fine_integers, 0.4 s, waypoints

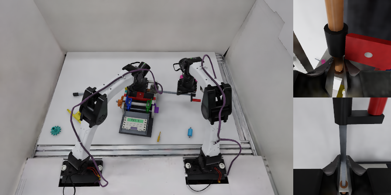R 390 -211 88, -1 -8 -100, -99 15 0, 9. L 428 51 83, 29 -9 -95, -94 13 -30, 16. Camera -170 -14 946, 53 -1 -85, -1 -100 0
39044,-21101,8811,20077,-23381,810,855,42822,5090,8281,-19279,22329,-3907,1641

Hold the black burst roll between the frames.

39185,-19911,8655,20168,-23498,545,0,42796,5095,8273,-19280,22326,-3913,0
